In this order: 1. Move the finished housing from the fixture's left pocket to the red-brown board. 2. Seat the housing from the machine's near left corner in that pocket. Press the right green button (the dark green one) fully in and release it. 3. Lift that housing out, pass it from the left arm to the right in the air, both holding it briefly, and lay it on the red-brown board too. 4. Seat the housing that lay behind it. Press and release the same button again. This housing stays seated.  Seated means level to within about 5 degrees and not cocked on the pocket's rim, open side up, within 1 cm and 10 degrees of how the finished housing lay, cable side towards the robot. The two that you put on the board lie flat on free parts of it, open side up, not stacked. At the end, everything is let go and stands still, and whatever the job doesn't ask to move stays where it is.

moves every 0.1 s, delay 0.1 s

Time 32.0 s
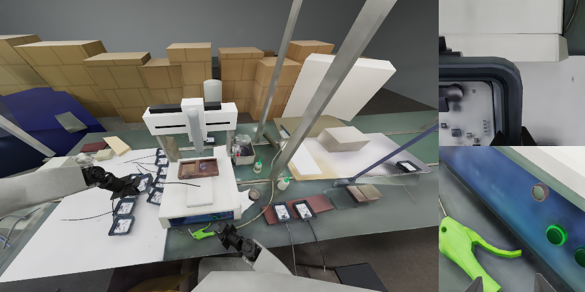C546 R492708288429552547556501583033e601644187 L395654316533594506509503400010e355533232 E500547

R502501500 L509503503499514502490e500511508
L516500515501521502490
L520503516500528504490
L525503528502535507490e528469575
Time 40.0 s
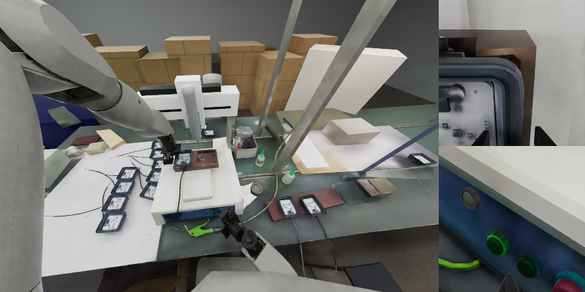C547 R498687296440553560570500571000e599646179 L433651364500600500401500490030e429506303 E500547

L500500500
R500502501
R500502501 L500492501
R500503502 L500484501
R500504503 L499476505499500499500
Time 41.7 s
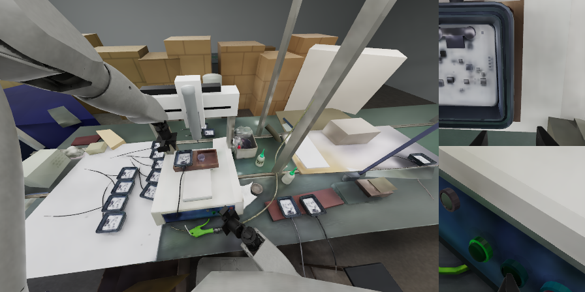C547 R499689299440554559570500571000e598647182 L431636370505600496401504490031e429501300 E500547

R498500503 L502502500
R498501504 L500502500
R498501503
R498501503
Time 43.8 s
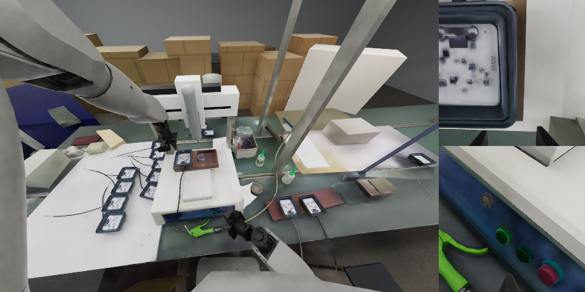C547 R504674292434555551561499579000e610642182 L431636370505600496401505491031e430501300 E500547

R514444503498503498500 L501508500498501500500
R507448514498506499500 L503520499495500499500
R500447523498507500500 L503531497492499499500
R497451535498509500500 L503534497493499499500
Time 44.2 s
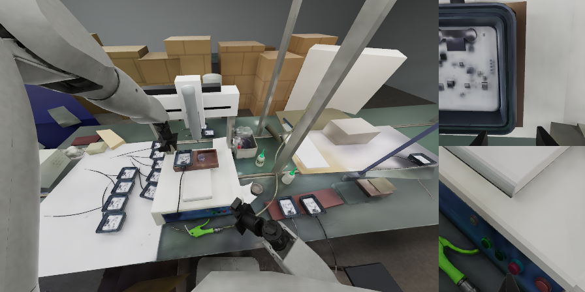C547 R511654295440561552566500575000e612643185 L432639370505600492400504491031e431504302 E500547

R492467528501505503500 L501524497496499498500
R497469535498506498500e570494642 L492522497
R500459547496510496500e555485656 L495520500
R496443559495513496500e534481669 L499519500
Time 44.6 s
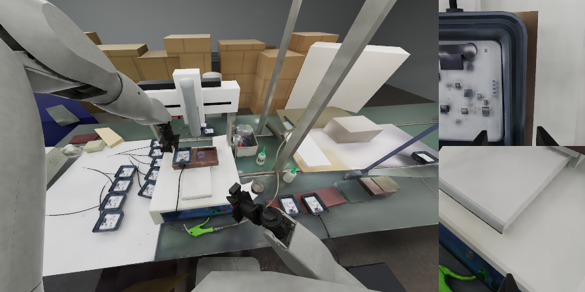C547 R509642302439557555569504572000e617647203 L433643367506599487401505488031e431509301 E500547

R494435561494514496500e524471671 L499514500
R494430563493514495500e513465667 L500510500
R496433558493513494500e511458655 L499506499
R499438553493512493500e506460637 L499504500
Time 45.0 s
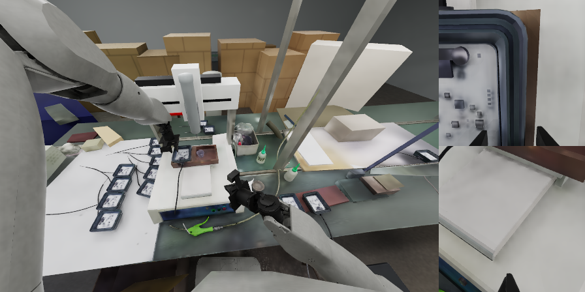C547 R511629308441556558573507568000e625643221 L437641365506599487401505488031e436507299 E500547

R499446545494510493500e505461618 L499503500e506502502
R501455537495509492500e504464600 L499502500e506501502
R502463529496507493500e504469581 L498502499
R502472521497505494500e504474562 L502501500
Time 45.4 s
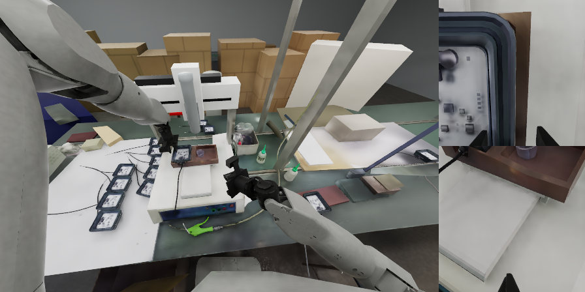C547 R510620316445559559577509563000e625639239 L436641365506599487401505488031e437507299 E500547

R501480515499503495500e504480544
R500487509500501497500e504487526 L498502500
R500496504e504494511 L499502500
R500503500e504498503 L499502500
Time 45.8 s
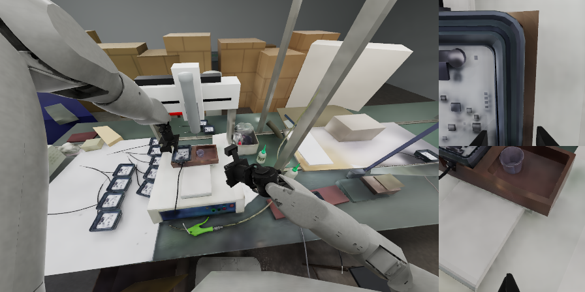C547 R511613321450562561580506560000e625633252 L437641365507599487401505488031e437507299 E500547

R500504499
R500503499
R499504498e505498502
Re505496504 L500502500
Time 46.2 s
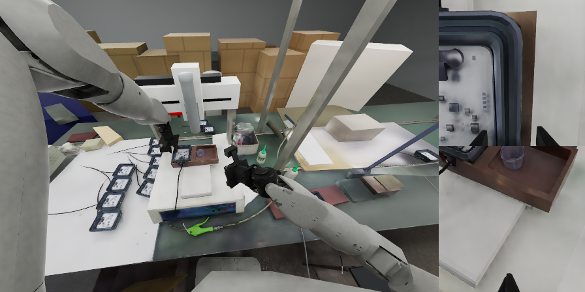C547 R511614320450563560580506560000e625633252 L437641365506599487401505488031e437507299 E500547

Re505496505
Re505496505
R500502500500500500533 L500501500500500500468
R500502500500500500533 L500501500500500500468
R500502500500500500525e516485513 L500501500500500500482
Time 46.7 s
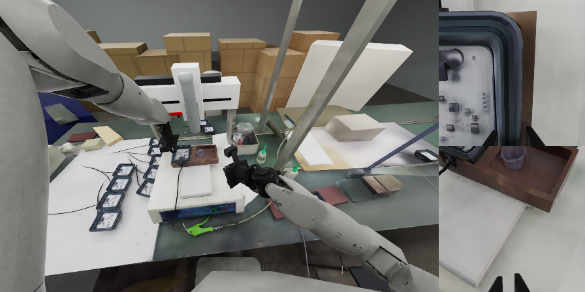C547 R511614320450563560579506560018e626633252 L437641365506599487401505488014e437507299 E500547

R500502500500500500506e521479518 L499500500500500500490
R503499503 L500500500500500500490
R506496507 L500500500500500500490e506500501
R498503498e517480517 L500494501e507496499
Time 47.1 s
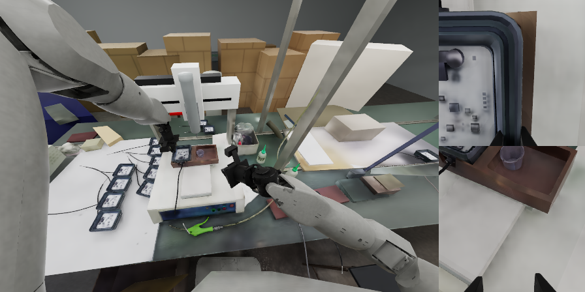C547 R512613321450562561580505560033e630628256 L437641365507599487401505488010e437506299 E500547

R494507493e521474521 L500488501
R503500502e522471521 L500478502
R510493512503503499500 L500470502
R501502500 L500465502
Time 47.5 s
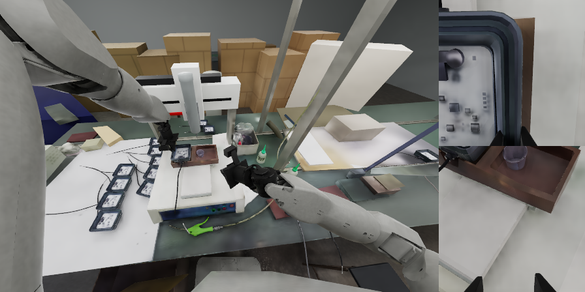C547 R511613321450562561580505560033e634622261 L437636364507599486401505488010e439503298 E500547

R495509493e514478515 L501463502
R497506496e517472519 L507470492500497500490
R504497504 L512478481500495500490
R508494510503503500500 L524489465500493499490
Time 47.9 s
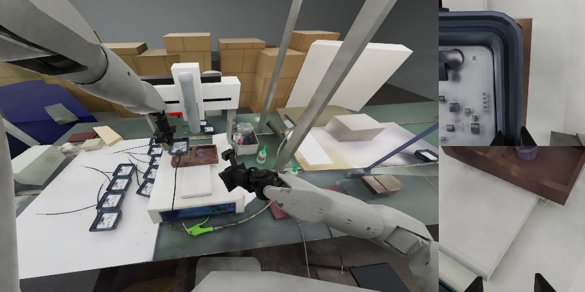C547 R509615319449563558578507562033e637617264 L437624363506599487401505485010e441494293 E500547

R499505497e510482511 L531496456500491499490
R495511491497498500500e511479514 L534500452500489500490
L534500454500489501490
R506492511504503500500 L536502459500489501490e514480485
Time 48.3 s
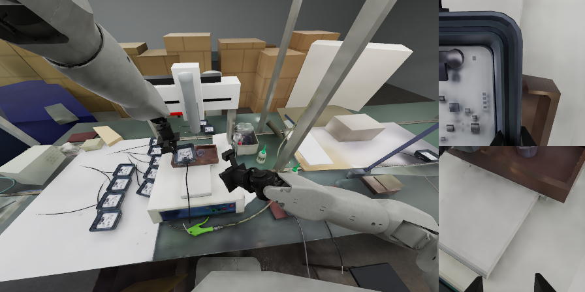C547 R510615318449564557578508562033e639612267 L450623345510599488405506471010e449483288 E500547

R500505498 L536503461500490501490e506485486
R497510493e507484509 L540505465501488498490
R499504498e508481511 L536507466500487499490
R502495505 L537508468500489501490e511495495
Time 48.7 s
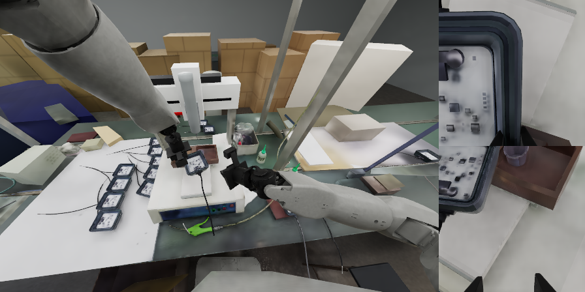C547 R510616319449564558579507561033e641609269 L464625331511599490411505454010e455476283 E500547

R503495506 L542509469500490500490e504497496
R499506497 L533507474500491499490
R498509495e504489506 L521506479500491500490
R499503498e505487508 L513504488500495501490e495501499
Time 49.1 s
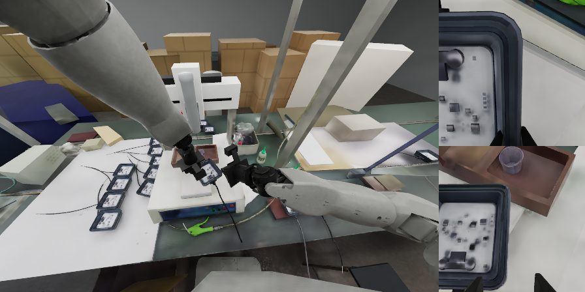C547 R511614320450562560580506560033e642605271 L479628319512599491418505442010e459475283 E500547

R501497503 L512502492500497500490e490503500
R501497504 L507501498
R500504498 L499502500
R500505497
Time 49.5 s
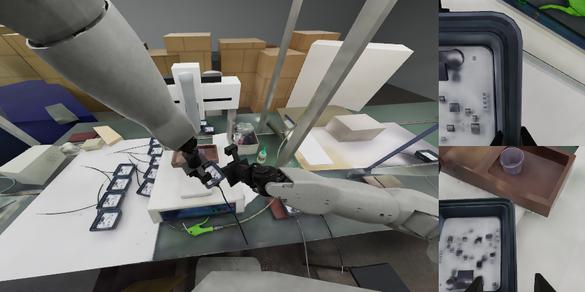C547 R511613321450562560580506560033e643603273 L483628317511599492420504440010e458475282 E500547

R500503499
hold
hold
R500502500
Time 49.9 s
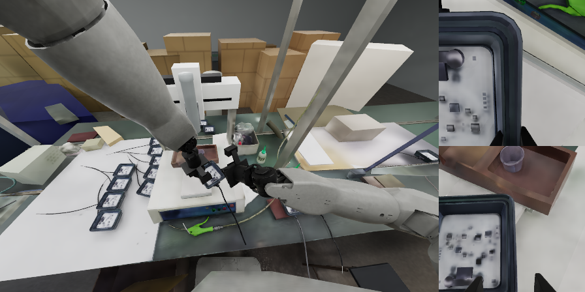C547 R511614321450562560580506560033e643602273 L483628317511599492420504440010e458475282 E500547

hold
hold
hold
hold
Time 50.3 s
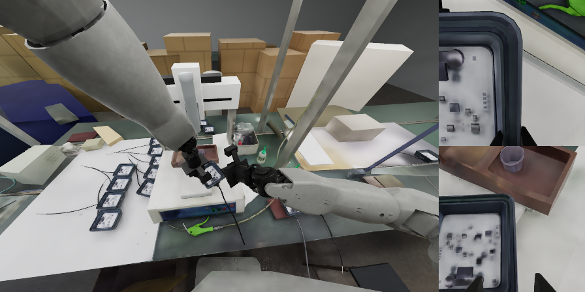C547 R511613321450562560580506560033e643602273 L483628317512599492420504440010e458475282 E500547

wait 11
R500502499
R498504502
R496506505
R491512510499499500500
R487517515
R485520516500499500500
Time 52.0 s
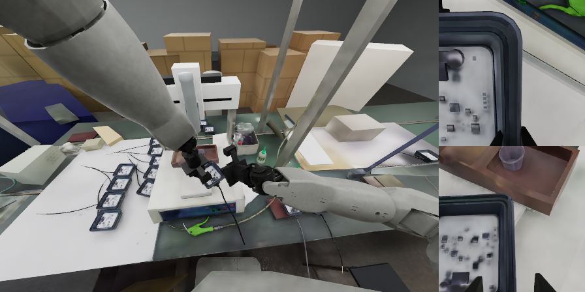C547 R509617323450563559579507560033e642603273 L483628317512599492421504439010e458475282 E500547

R485520515
R489518510e492505505
R493516507e495504503
R495513504
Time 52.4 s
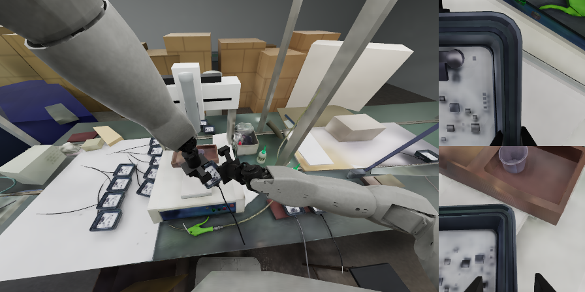C547 R504624328449563559579507561033e638605275 L483628317512599492421504439010e458475282 E500547

R497510505
R498508503
R498506501
R498504500
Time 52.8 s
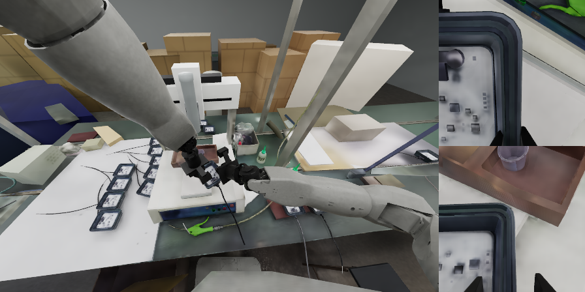C547 R504626329449563559579506561033e637606276 L483628317512599492421504439010e458475282 E500547

R498504500
R498503499
R499503499
R499503499
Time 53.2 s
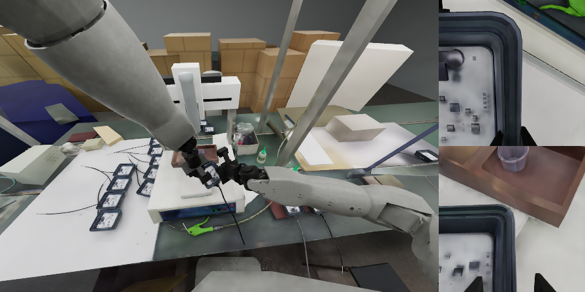C547 R503627330449562559579506561033e637606276 L483628317512599492421504439010e458475282 E500547

R499503499
R500503500
R500502500
R500502500
R500502500
hold
R500502500500499500467
R500502500500499500467
R501502500500500500482
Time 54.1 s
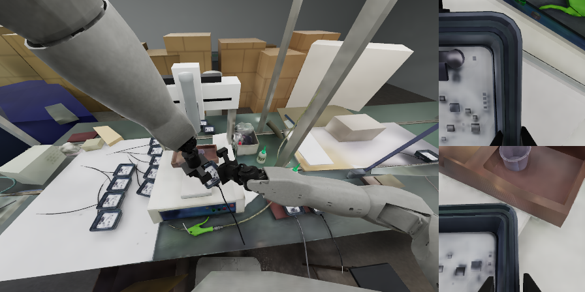C547 R503627329449562559579506562014e637606276 L483628317512599492421504439010e458475282 E500547

R500502499500500500491
R500502499500500500491
R500502499500500500491
hold
R500502500
R500502500
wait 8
L500501500500500500530
L500501500500500500530
L500501500500500500524
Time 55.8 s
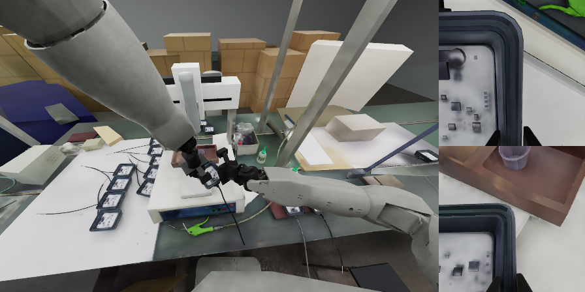C547 R503628329449563559579506562010e637606276 L483629317512599492421505439024e458475282 E500547

R499500501 L499500500500500500505
R500498503 L499497500e491500497
R500498503 L500494500e490498495
L500485500
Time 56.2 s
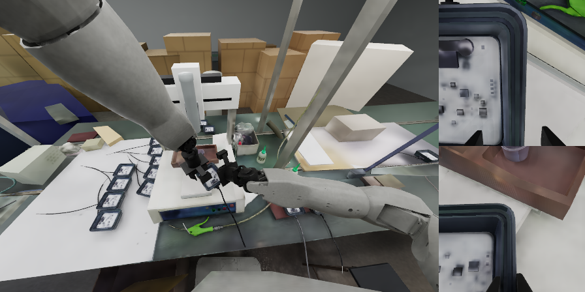C547 R504629328449564558579506562010e637607275 L483628317512599492421505439038e457474281 E500547

L499478500
L497471501501501500500
R500501501 L495469501502502500500
R516504496500502500491 L476481502504504502500
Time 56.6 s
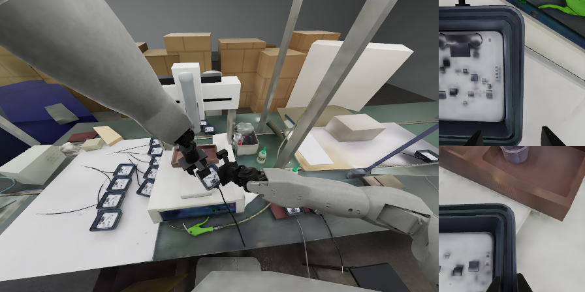C547 R503629329449563558579506561010e638606275 L483619317512599493421505439038e453469276 E500547

R531507492500504499491 L459494504506507504500e469497485
R552512486500507498491 L446506503507508504500e458504490
R565518483500509498491 L445511501507507502500
R571518479500510498491e550490443 L443512502508508503500
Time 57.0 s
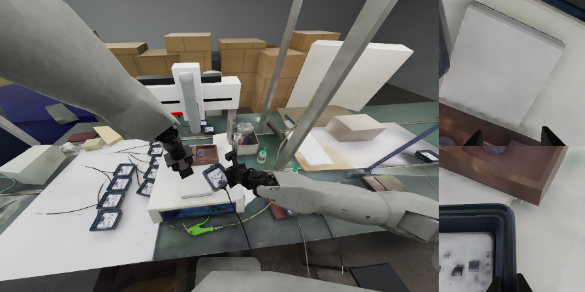C547 R515630327453562562582505557010e646604268 L466616319507600500414506449038e444467269 E500547

R575518478500511497491e551485437 L446510504508509504500
R577520476500511498491e550477435 L446510504508509504500e459510488
R580522473500511497491e550467433 L444510504509508504500e456512486
R585520475500511497491e549457432 L442511505509508503500
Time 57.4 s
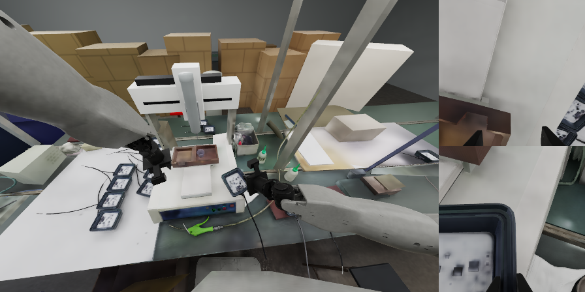C547 R538634321461562568588503547010e662598251 L443620320501599511408505462038e431469266 E500547

R590519476500512497491e547447431 L441511505509508503500
R595519479500512498491e544438431 L445511507509508503500
R600520481500512498491e540430431 L445510507509508504500e465515486
R606521486500511498491e535424433 L446513506508508504500e465518487
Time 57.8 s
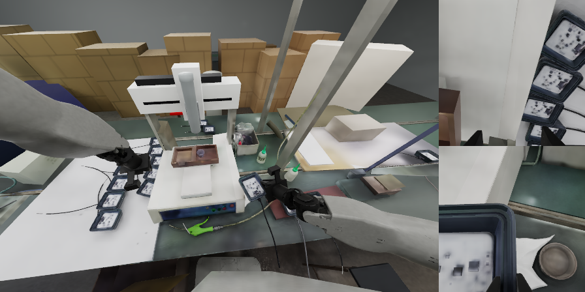C547 R559638317469562572592502538010e673586235 L419624321498597523403504475038e418473261 E500547

R611522488500511498491e530420436 L448515505507508502500
R617522494500510498491e524419441 L452520507505509502500
R622522500500510498491e519421446 L457525508503509503500
R626518508500510499491e513426452 L464533507500509502500
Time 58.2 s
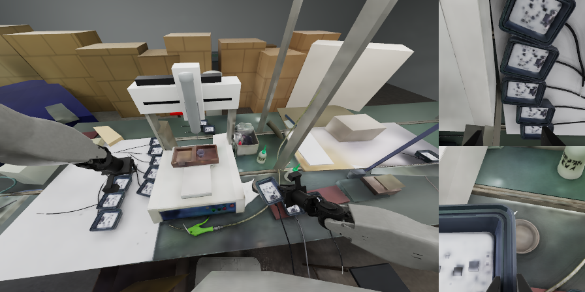C547 R580643314473563573595504532010e681570221 L399629324497594533401501488038e406480258 E500547

R627516511501509499491e509433459 L469539504498509501500e478536514
R623520508499509499491e505443468 L472545504496509501500e478541516
R616526503497508498491e502455477 L477549504494508500500
R603524503497507498491e500470486 L481551505493509500500
